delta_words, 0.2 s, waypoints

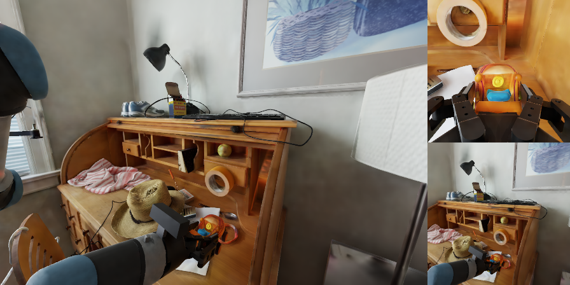R -25 317 325, 55 38 74, 80 0 -60, 61. Camera 436, 0 19 98, 100 -1 0

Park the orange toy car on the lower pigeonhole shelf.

R left 80 up 60 away 80 tipaway 0 close 16
